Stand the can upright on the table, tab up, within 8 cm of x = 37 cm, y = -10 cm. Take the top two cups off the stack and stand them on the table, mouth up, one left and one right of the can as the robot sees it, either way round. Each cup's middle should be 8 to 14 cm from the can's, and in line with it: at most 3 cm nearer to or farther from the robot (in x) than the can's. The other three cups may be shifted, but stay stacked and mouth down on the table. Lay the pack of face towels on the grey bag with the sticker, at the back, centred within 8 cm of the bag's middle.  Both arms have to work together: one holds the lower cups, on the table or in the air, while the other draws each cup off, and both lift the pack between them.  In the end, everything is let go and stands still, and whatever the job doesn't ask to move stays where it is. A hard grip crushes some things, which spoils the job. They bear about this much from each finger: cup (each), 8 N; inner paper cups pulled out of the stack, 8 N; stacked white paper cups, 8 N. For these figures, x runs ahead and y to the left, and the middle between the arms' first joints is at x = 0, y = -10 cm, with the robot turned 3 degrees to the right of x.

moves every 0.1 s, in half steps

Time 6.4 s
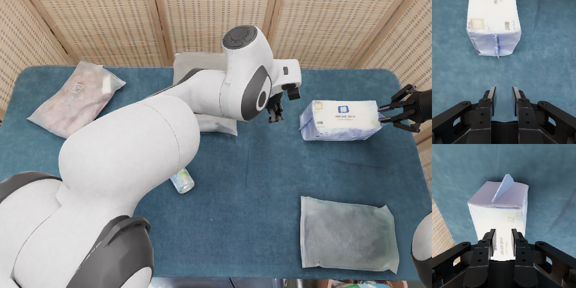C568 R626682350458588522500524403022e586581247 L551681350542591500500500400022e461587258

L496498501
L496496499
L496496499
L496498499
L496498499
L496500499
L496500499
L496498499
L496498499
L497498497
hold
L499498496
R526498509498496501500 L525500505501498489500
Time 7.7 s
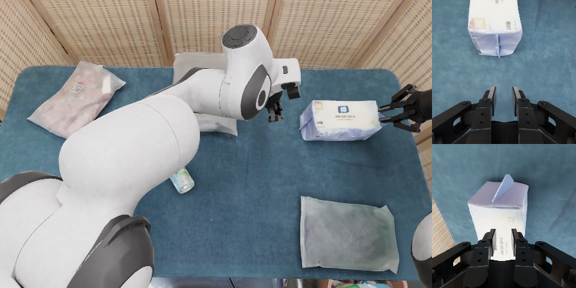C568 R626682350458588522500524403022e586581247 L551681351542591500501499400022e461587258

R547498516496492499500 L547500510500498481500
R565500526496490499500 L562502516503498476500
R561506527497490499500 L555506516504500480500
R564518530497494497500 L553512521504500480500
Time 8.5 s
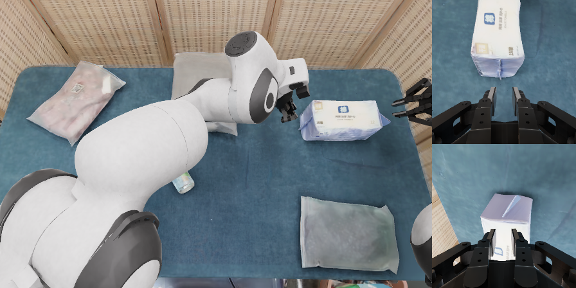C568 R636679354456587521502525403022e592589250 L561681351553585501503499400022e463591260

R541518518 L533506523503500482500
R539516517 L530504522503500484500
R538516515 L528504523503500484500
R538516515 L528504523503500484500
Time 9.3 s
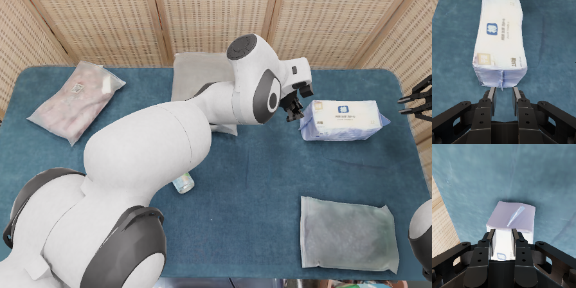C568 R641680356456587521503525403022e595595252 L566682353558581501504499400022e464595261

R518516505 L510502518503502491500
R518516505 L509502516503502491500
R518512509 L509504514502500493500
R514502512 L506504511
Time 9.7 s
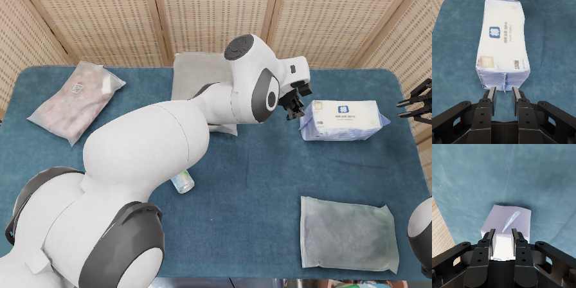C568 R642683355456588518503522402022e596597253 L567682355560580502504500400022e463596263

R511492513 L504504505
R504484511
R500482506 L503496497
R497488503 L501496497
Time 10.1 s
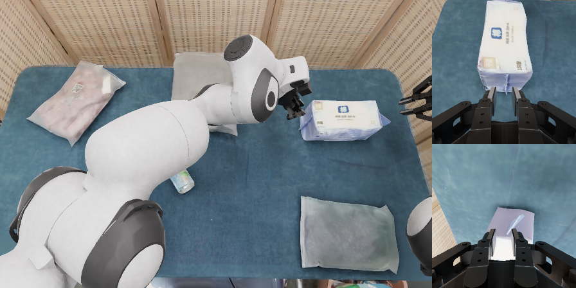C568 R643682357457588519503523403022e597599253 L568682355561579502504500400022e463598263

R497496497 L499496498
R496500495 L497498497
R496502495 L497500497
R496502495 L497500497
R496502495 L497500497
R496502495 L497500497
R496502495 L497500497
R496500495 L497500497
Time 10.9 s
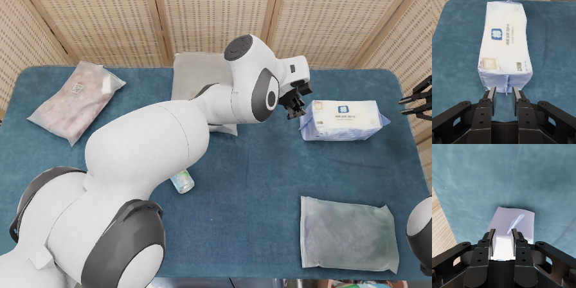C568 R643682357457588519503523403022e597599253 L568682355562579502504500400022e463598263

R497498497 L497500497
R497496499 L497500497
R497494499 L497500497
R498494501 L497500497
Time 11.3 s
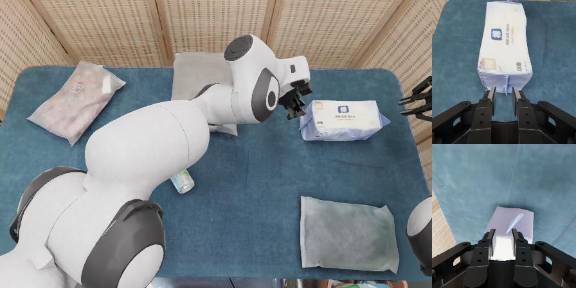C568 R643682357457588519503523403022e597599253 L568682355562579502504500400022e463598263

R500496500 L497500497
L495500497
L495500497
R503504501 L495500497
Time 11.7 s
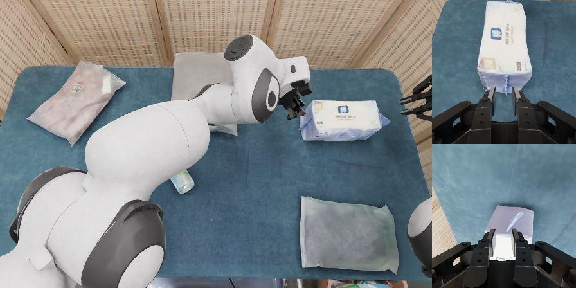C568 R643681357457588519503523403022e597598253 L568682355561579502504500400022e463598263

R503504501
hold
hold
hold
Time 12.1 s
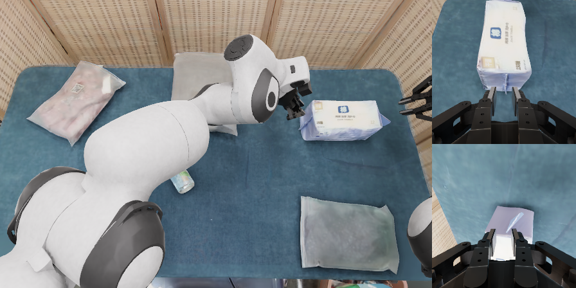C568 R643682357457588519503523403022e597598253 L567682355561579502504500400022e463597263

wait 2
R496528499 L509530501499502498500
R489556499502502499500 L516558503
R487564498 L518566505
R482574497 L525580511
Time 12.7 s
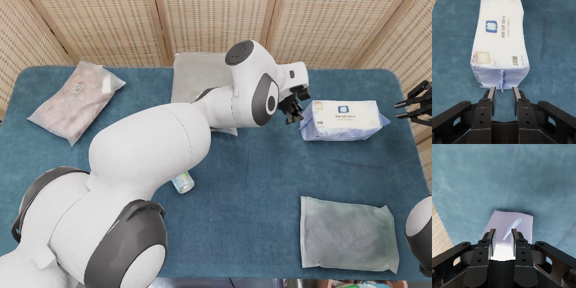C568 R642688356459589519503522403022e596598253 L568687353560580500503498400022e464599263

R481570500 L527580519503504497500
R486564502 L529574524505504496500
R489550506505502503500 L527560527507504496500
R484536509505502503500 L534542529507502496500
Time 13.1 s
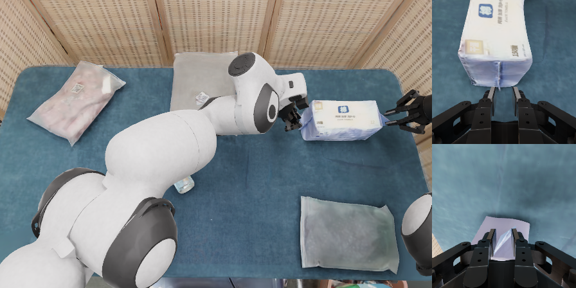C568 R640697355459589519503522402022e595599254 L569697352560580499502497400022e466605265

R476522512506502505500 L538528528507502496500
R473514513506502505500 L540518527507502496500
R472508511506502505500 L538514526507502496500
R478502509506502505500 L529514524505500496500
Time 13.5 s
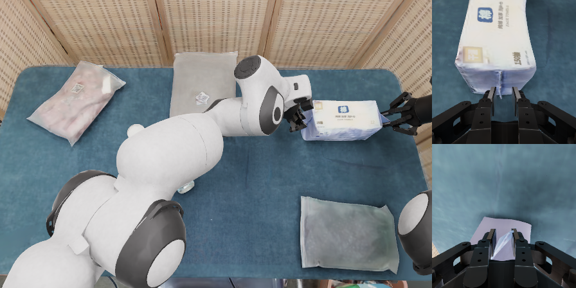C568 R637700355460590519503522402022e594599255 L574698353561580500502498400022e469609265

R479498507506502506500 L524518524
R478496505506502506500 L524518524
R477496505506502506500 L524520524
R477496505506502505500 L526520521
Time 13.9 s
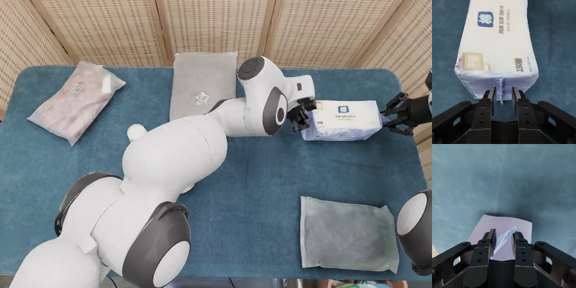C568 R635701355460590519503522402022e594598255 L576698353561579500502499400022e470611265

R481494506504502505500 L519518521
R481494506504502507500 L517518520
R483494505504502507500 L514518519
R483494505504502507500 L514518517
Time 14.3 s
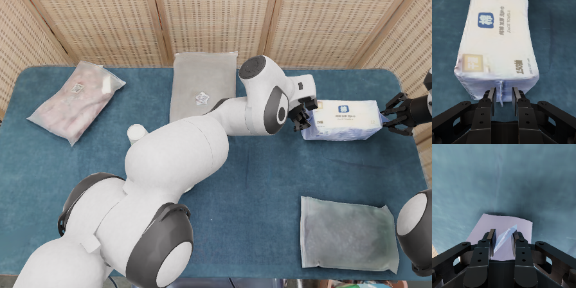C568 R635701355460590519503522403022e593597255 L577699354561579500501499400022e471612265

R483494505504502507500 L514518517
R483494505504502507500 L514516517
R485494505504502507500 L513512515
R485494505504502505500 L514506512
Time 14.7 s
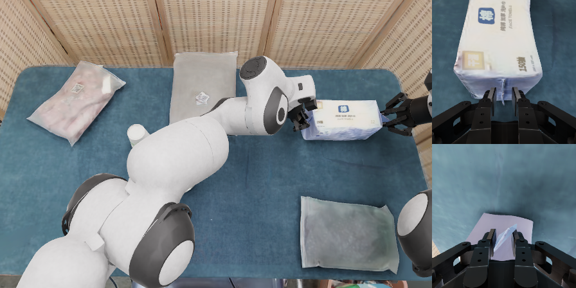C568 R634701356459589520502523403022e593597255 L577700354560580500501499400022e471614265

R487494504 L514504510
R486496502 L514502510
R486496502 L514502510
R486496502 L514502510
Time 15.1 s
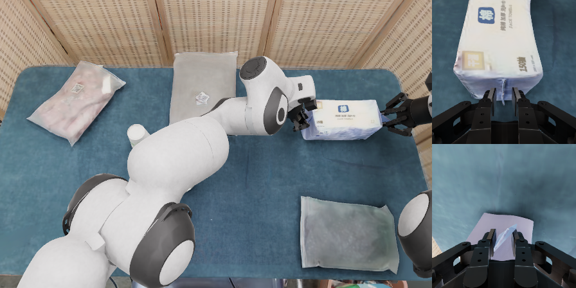C568 R634700356459589522501524403022e593596254 L577701354560580500501499400022e471614265

R486496502 L514502510
R486496502 L514500510
R486496502 L514500510
R486496502 L514500510
R486498502 L514500510
R486498502 L514500510
R482498502 L518500509
R478498503 L522502510
R478486503 L522490510
R478476503 L522480510
R478460503 L522464510
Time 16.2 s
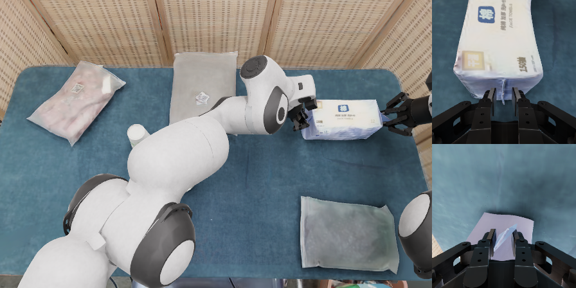C568 R634699356459589523501525403022e593595254 L577700355560580500501499400022e471614265

R480446502 L521446508
R465428503 L511420509
R453416503495498506500 L499398511
R440408502493498504500 L487378511
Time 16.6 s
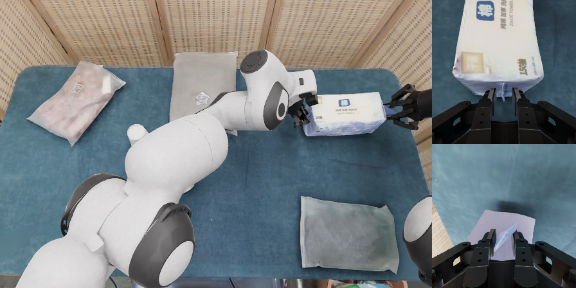C568 R633689358459588525502528404022e591591252 L576696357559580501502500400022e471612265

R431408501491500505500 L480368509
R422412500489500504500 L470368503
R417420497489500504500 L464372499
R405440499486500502500 L453392496
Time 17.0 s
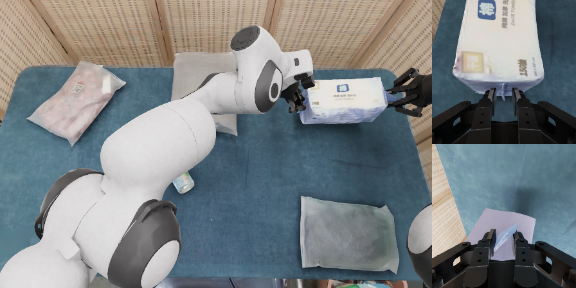C568 R625675360458587526501529404022e587584249 L568682361559581501502500400022e466604265

R396456502486500502500 L444410497500500494500
R411476499486500502500 L460430492499502492500
R408492502488500502500 L455448491499502492500
R405504505489500499500 L454458494501504489500
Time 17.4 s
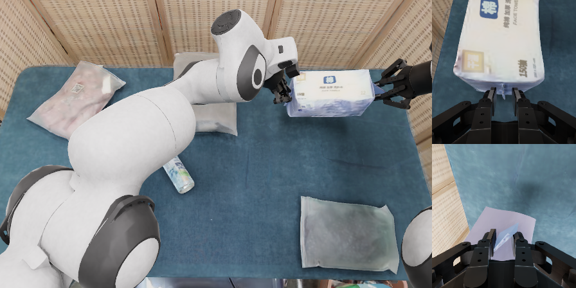C568 R613670362457587524502528404022e582580248 L556676364557582502503500400022e460597264

R416508506489502499500 L463462491500504487500
R411508510491502499500 L458462494500504485500
R406506513491502499500 L453460496500504485500
R418502512493502498500 L464456493500504485500
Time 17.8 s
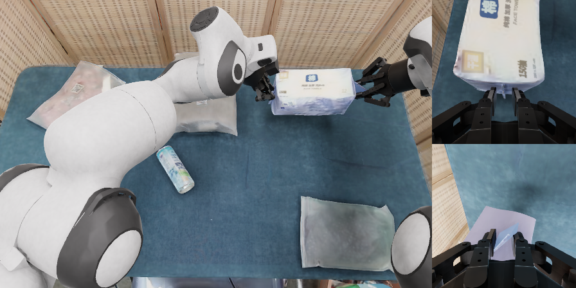C568 R601671364456587523502527404022e578578248 L544678366556583502503500400022e455594264

R412502513493502498500 L460454494500502485500
R408502515493502498500 L456454495500502485500
R420502513493502498500 L468454493501504485500
R414502515493502498500 L463456495501504483500
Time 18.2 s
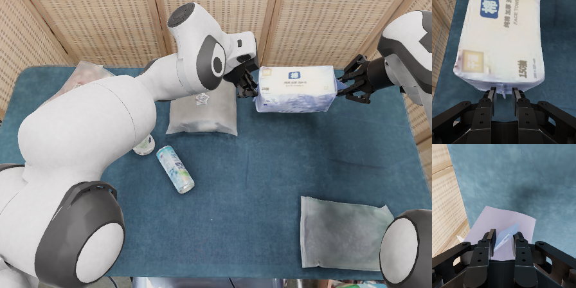C568 R589672367456587523502527404022e574577248 L532678369555583502503500400022e449592265

R411502518493504498500 L457456497501504483500
R421502517495504497500 L469456495501502483500
R416502518495502497500 L461456498501502485500
R410502520495502497500 L458458499501504485500
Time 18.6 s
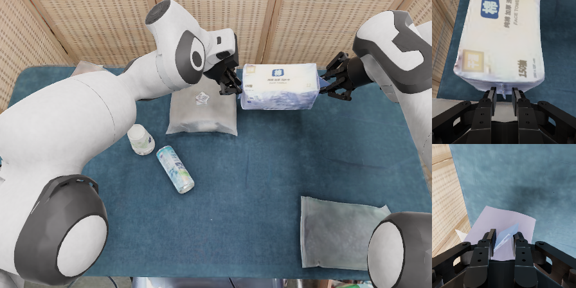C568 R579673369456587523502526404022e571576248 L522679371556583502503500400022e445591265

R422500519495502497500 L469456495501504485500
R416500520494504495500 L463456497501504485500
R412500522494504495500 L460458500501502485500
R423500520496502495500 L470458497501502485500
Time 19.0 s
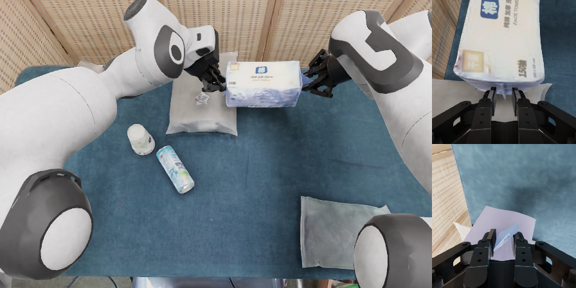C568 R566673371456587522502526403022e566576249 L509679374556583501503499400022e439590265

R417502522 L464460499501502485500
R413502523 L460460500501504485500
R423502522495502497500 L470460499502504487500
R418504526495504497500 L465460503502504487500
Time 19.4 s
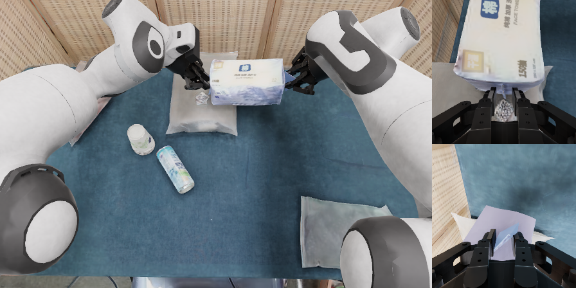C568 R555673373456587522502525403022e563576249 L498680376556583501503499400022e435590265

R414506532497504497500 L460460506502502487500
R424508532496504495500 L471458507502502487500
R417510535496502495500 L464458512504502486500
R412514541 L459458515504504486500
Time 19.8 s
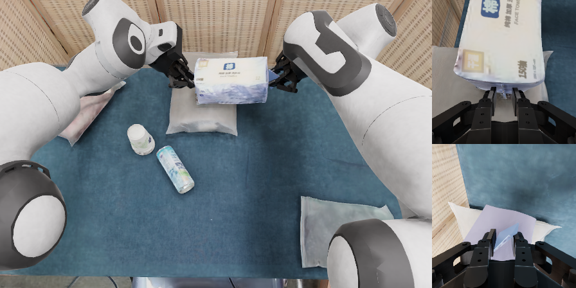C568 R543673374456587521502525403022e559576250 L486680377556583500503498400022e431590265

R423514541 L469458514504504486500
R416514548 L464460518503504484500
R412514553 L459462523503502484500
R423514554 L472466524503502484500
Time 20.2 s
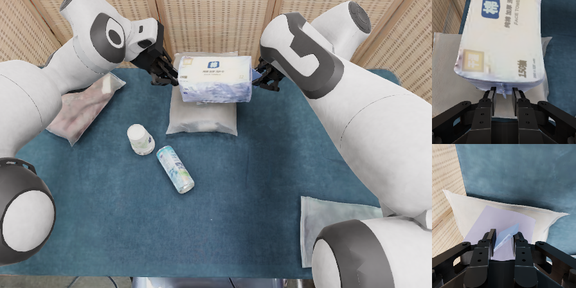C568 R532674375456587520502524403022e556578251 L474679379556583500503498400022e427590265

R431526553 L476482524505502484500
R443536552 L486496523505504484500
R453542551 L495504523505504484500
R466536546 L507498521503504484500
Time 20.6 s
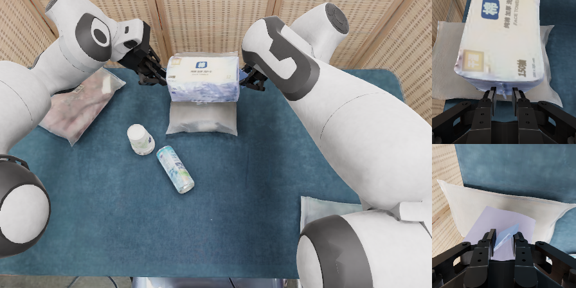C568 R524677377456588520503523403022e553580253 L467682380556583500503498400022e424592266

R479534545 L518498517504504486500
R488532542 L526496515506504486500
R492530540 L530494514506504486500
R493526538 L530494514506502486500
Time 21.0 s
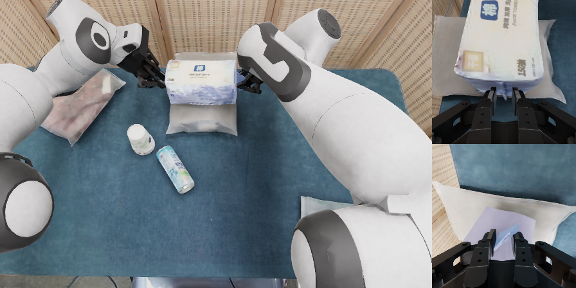C568 R523682378456588519503523403022e552583255 L465686380557582499502497400022e423595268

R491524538 L528492516506502487500
R494522540 L528492516506502487500
R494522540 L527492519508500487500
R494522540 L527492519508500487500
